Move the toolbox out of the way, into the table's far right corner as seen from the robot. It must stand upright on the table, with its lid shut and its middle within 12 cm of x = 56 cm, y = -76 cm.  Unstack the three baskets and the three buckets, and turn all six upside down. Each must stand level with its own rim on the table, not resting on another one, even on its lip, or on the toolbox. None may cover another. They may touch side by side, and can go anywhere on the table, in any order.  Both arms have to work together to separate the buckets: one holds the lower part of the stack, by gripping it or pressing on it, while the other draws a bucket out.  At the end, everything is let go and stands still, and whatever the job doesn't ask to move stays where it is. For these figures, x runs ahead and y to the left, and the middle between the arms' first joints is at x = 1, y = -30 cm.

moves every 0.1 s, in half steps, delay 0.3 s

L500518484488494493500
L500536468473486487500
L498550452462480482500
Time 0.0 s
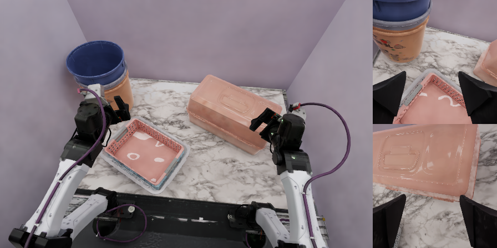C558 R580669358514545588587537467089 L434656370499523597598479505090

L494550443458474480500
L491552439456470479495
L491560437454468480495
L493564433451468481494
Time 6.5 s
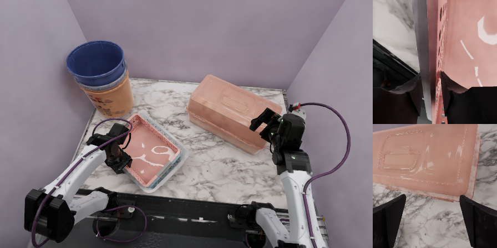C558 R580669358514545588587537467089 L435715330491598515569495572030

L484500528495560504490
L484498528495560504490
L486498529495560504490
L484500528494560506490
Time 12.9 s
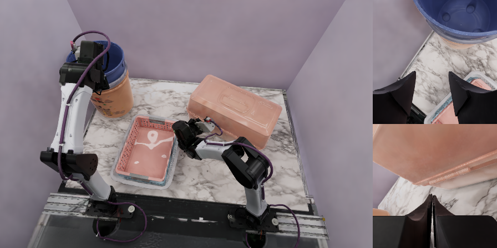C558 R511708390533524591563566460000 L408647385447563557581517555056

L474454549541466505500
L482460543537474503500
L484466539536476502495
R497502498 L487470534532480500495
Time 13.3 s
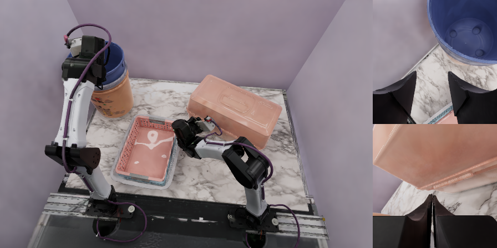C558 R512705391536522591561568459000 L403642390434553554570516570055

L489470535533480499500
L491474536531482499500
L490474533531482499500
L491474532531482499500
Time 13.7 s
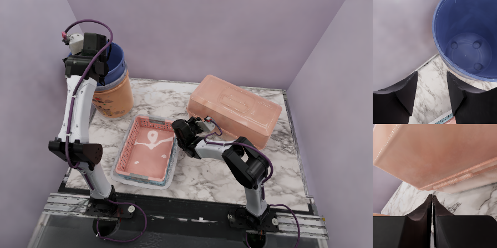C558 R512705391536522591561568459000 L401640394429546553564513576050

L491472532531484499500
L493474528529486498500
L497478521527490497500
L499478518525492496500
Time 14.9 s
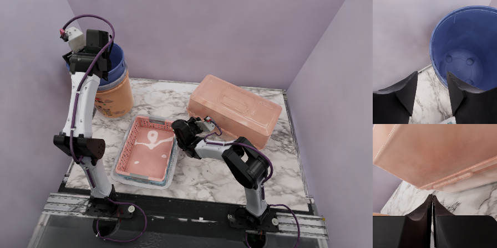C558 R512705390536522591562568459000 L399637399423538551556503583050

hold
L501506498
L501508498
L501508498
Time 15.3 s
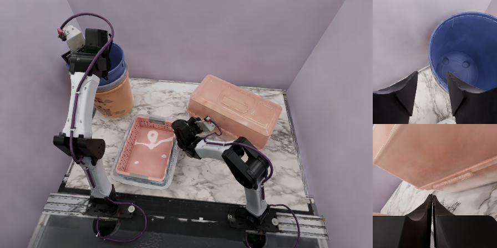C558 R512705390536522591562567459000 L399636400423536552555499583050

L500508500
L500506500
hold
hold
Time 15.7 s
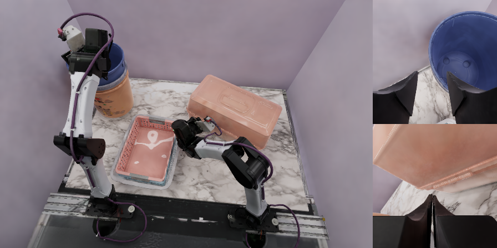C558 R512705390536522591562567459000 L399636399422537551555500583050

hold
R512500516 L480512511498506496500
R523500532500498500500 L459524523495510493500
R536500549500500500500 L443534534493514489500
R548498560500504500500 L430532538494516487500
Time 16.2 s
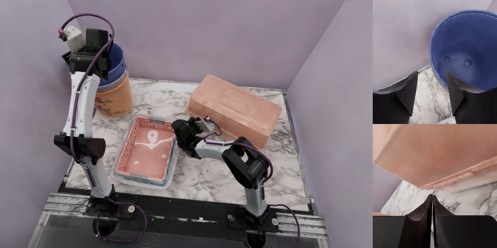C558 R511705390535522591562568460000 L399637400423538551556501583050

R560500567501510498500 L438530543497516489500
R560504567501514498500 L451540552494516490500
R566512566500518496500 L460548558494514490500
R579514571499522495500 L461552559494512490500
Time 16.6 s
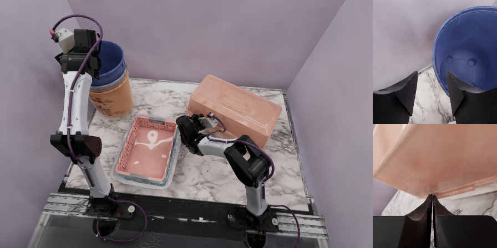C558 R516704397536523591560569459000 L388642402427545552558502581050

R591516571497526494500 L462540550500508493500
R599516569497528494500 L464524542504506493500
R604520563493530492500 L470508536507504495500
R609524559493532492500 L472504532506504497500
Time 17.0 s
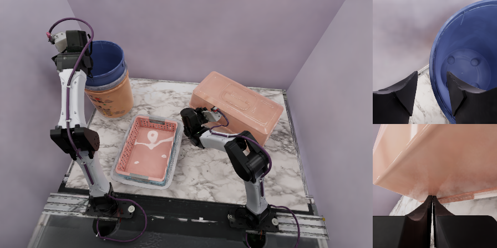C558 R520703405539522589557571458000 L383651408431552551561504579050

R612526554493534489500 L480500526505504499500
R616528551492536491500 L486498515505504499500
R620528549492538491500 L491490511506502501500
R625528547492540491500 L492488509506502501500
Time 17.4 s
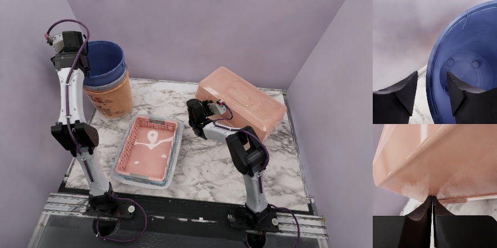C558 R529702415546522586552572454000 L379655412434555551562503578050

R628530542492540491500 L491486508506500501500
R633530538492542491500 L491488508506500501500
R636530533492542491500 L492490507506500501460
R637530531490542490500 L494496503503500502460
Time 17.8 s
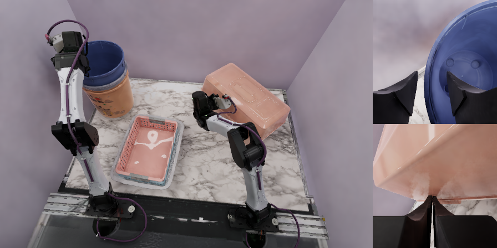C558 R538702424554523581547572449000 L379656413434555552563502578050

R642530527491542488500 L496498502502500501461
R661528529493548489500 L501502503500502500487
R661528522494546490500 L503502502500500500488
R653526511496544491500 L503502502500500500488
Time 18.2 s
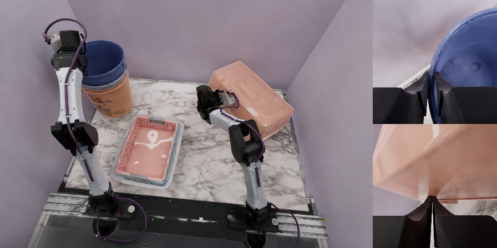C558 R544703431560524576543570443000 L377654414434553553563501578013

R664524508496546491500
R662522508494546490500
R655522512494546490500 L507492492
R654524509494548490500 L508480482
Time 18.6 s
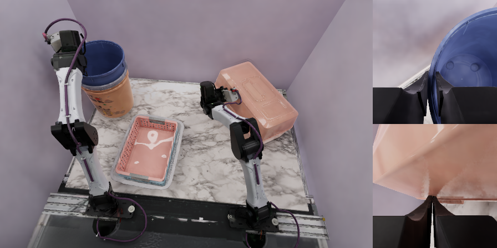C558 R553703435566525571538571440000 L377654414434553553563501578013

R657524501493548489500 L513474470
R660526496492550491500 L514468455
R658526487490548490500 L520470438
R656528482488548489500 L524470424
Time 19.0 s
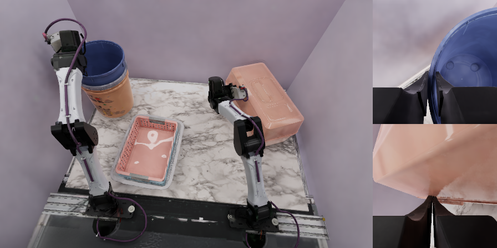C558 R566703440574524563530571437000 L377654414434553553563501578013

R647532474487546490500 L524470415
R641534469485544489500 L528470412
R635534463485542489500 L529470415
R634536457484540488500 L528472419
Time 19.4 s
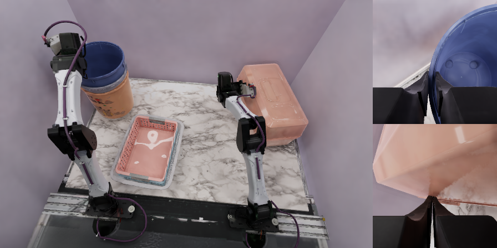C558 R583702444583524551519573434000 L379654408434554552563500578012

R634534457484538488500 L527472426
R635534456484538488500 L526474432
R614532460484534488500 L524474435
R592532461484530488500 L523474437
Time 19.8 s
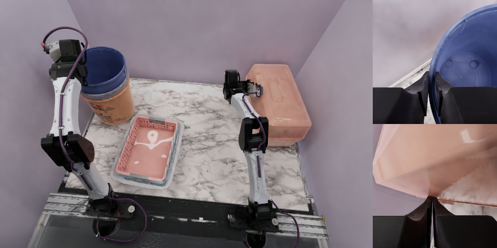C558 R593702443587525543512573433000 L382654398434554552562500578012

R545526450484524488500 L517478454
R505518440484522488500 L510484471
R504516442484520488500 L507486481
R479500444487514490500 L505496484
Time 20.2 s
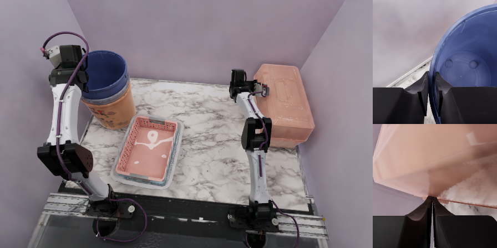C558 R601702443589525537508573432000 L385654393434554552562501578012

R459486451494506494500 L505506484
R453478457495502497500 L505510484
R439460462500496500514 L505508487
R435440469505492503507 L505508491
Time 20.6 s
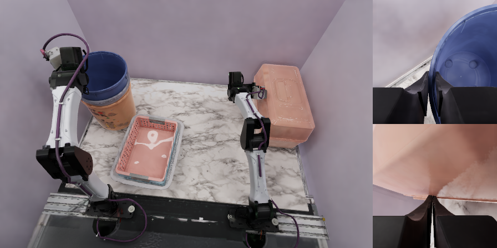C558 R598707437591526531506568427000 L385654391434553553562499578012

R441438470507492504506 L504508493
R435440476507486508500 L505508491495502501490
R427448483505482512500 L505508491495502501490
R420460486504476514505 L505508491493502500490
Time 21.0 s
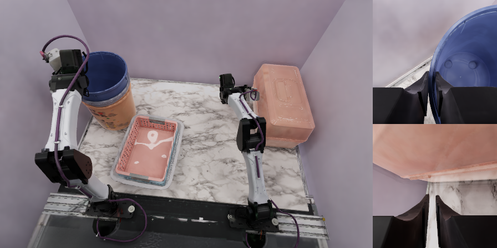C558 R587706435589528536508568427007 L385654391434552554562498578012

R444468488503482511505 L503508490493500500490
R443470487503480511506 L505508491493500500490
R438460492506480513500 L503508490493500500490
R423456490507474516500 L502508492493500500490
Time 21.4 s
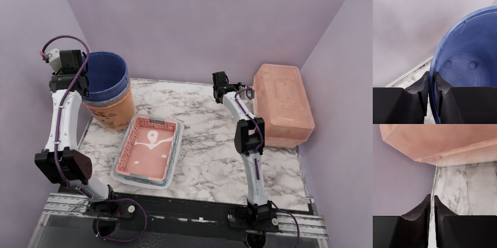C558 R573700433583532546512570430008 L385654391434551554562498578012

R441458491507480511500 L502508492493500500490
R433456491509478512500 L502508492493500500490
R432456493509476512500 L501508491493500500490
R426460492508472514500 L501508491493500500490
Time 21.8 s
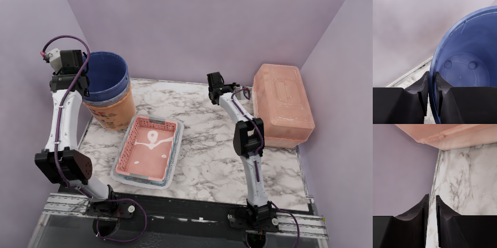C558 R563698432575537555514572432011 L386654391434551554562498578012

R415456490510468515508 L500508493493500500490
R408450491512466516508 L499506495
R411448490512468516505 L499504495
R413448491513466517500 L499504497
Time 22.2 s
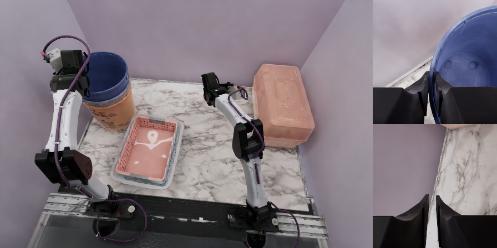C558 R551695431565541564517575436013 L386654390433552554562498578012

R413452491512466516500 L499504497
R418456489512468516500 L499504497
R413452491513466517507
R412452488513464517507
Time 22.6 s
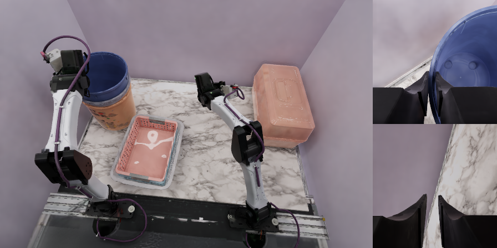C558 R539692430552543574520578441018 L386654390433552553562499579012

R417452487514466515505
R416448486514466515500
R413446486516464516500
R418446485516466516500
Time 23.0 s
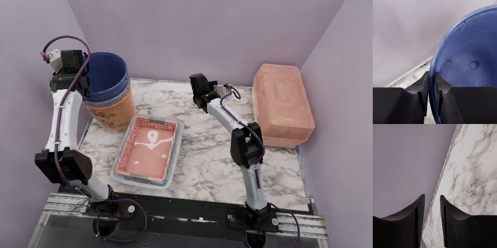C558 R523689428534544583522582447025 L386654390433552553561499579012

R418446482516466516508
R414444480518464517508
R421444482519466516505
R417442480520464517500
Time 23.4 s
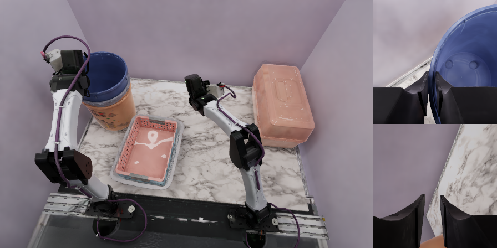C558 R510687427517543589523586454027 L386654390433552553562500579012

R414440478519464518500
R423440478519466518500
R419438476519464518507
R416440474521462519507
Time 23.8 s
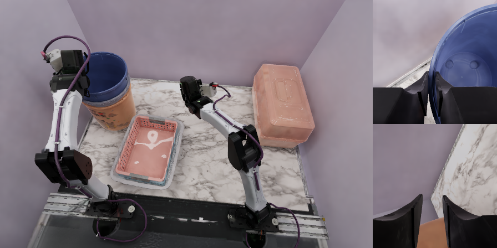C558 R499685424501541591523589460032 L386654390433552553562500579012

R424446476520466517505
R418448473521464519500
R414454473521464519500
R422462475519466516500
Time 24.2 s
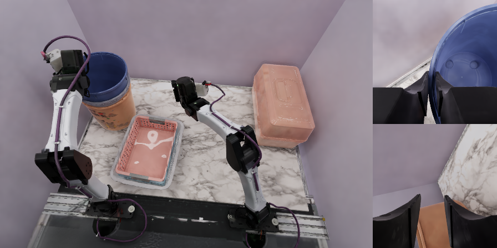C558 R487680421483536592521592468039 L386654390433552553562500579012

R417468475519464516507
R412472477519462518507
R421478482519466516505
R417478480519466518500
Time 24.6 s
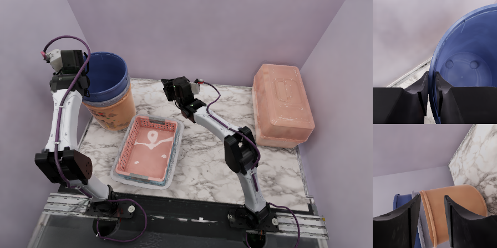C558 R475674417466528590517596476040 L386654390433552553562500579012

R421474477519466518500
R425468477521468519500
R443470483519476516500
R453474485517480515507
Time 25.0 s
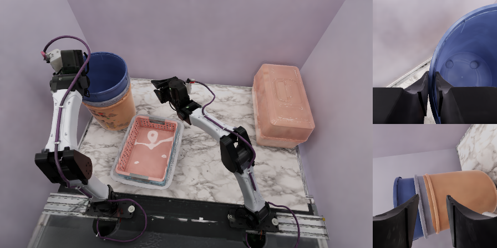C558 R463673413449521583513598483045 L386654390433552553562500578012

R461476487515482514507
R463476488515482514505
R468480488514484513500
R469482489512486511500
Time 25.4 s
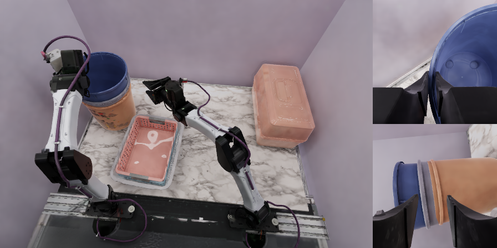C558 R456671410440515579509599488049 L386654390433552553562500578012

R473482491512488511500
R473482491512488511500
R475484492512488511500
R479486492511490509500
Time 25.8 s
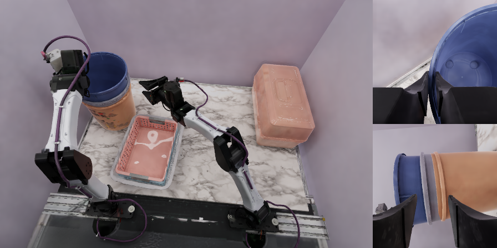C558 R452670408435511575507599491052 L386654390433552553562500578012

R484488495509492508500
R488488497509494508500
R491486499509496508500
R492488502508498507500
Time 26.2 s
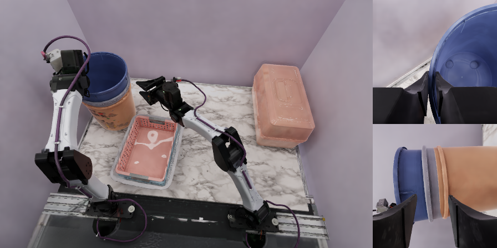C558 R449670407432509572505600493052 L386654390433552553562500578013

R494490503508498507500
R495492501508498507500
R495496501507498504500
R497496501
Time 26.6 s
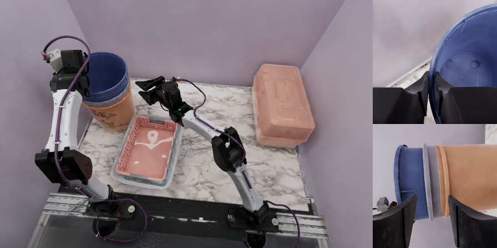C558 R449668407431507572504600494052 L386654390433552553562500578013

hold
hold
hold
hold
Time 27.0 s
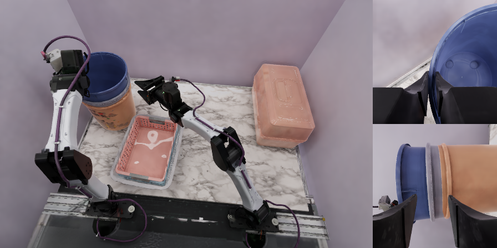C558 R448668407430504572502600496052 L386654390433552553562500578013

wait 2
L491502499
L481502496
L475502495
L474500494
L475500492
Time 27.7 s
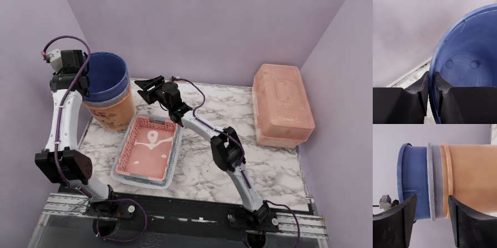C558 R448668407430504571502600497052 L386654390433552553562500578013

L470500487
L470500485
L466498483
L466498483501492503490
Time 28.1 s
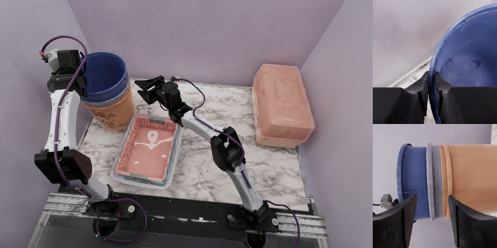C558 R448668407430504571502600497052 L384654390436553555565499576013

L467498481501492503490
L470498480501490503490
L470498480501488503490
L473498479500486504490
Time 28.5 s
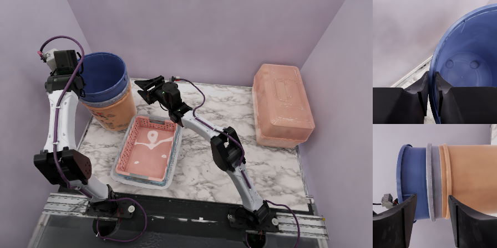C558 R448668407430504571502600497052 L383655391438554557567499574013

L471498478501486505490
L473498479501486505490
L473498482500486504490
L476496486500488504490
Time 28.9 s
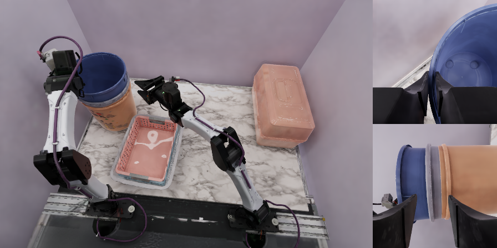C558 R448668407430504571502600497052 L383655391439554558568498573013

L478496487500488504490
L478498487500488504490
L479498488499488506490
L479496488499488506490
L479496488499488506490
L479496488499488506490
L481496489499488506490
L481496489499488506490
L481496489499490506490
L481496489499488506490
L481496489499488506490
L481496489499490506490
L481496489499490506490
R485494489499498502500 L481496489499490506490
R473488479499494502500 L481496489499490506490
R460486470499492502500 L481496489499490506490
R449490464500490500500 L481496489499490506490
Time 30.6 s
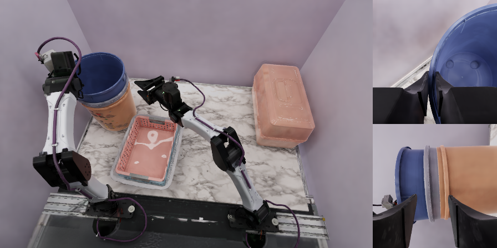C558 R448668407430504571502600497052 L382655390438554558567497574013

R450506462497490498500 L483496490499490506490
R451522465493490496500 L483496490499490506490
R457532466492492493500 L483496490499490506490
R461532468494492494500 L483496490499490506490
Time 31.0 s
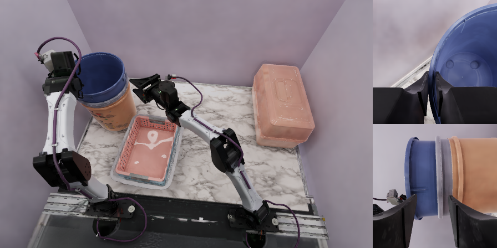C558 R443661402428500569500600500052 L382655390438554557567497574013

R463530465495492497500 L483496490499490506490
R465526466497492498500 L483496490499490506490
R471526474497494498500 L483496490499490506490
R475526479497494498500 L483496490499490506490
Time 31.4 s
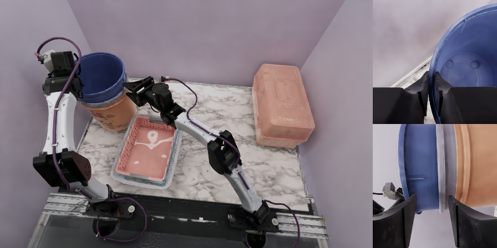C558 R437662397425502566501600498052 L382655390438554557567497574013

R480526483497496498500 L483496490499490506490
R480526486497496498500 L483496490499490506490
R479526485497496498500 L483496490499490506490
R479526485 L483496490499490506490
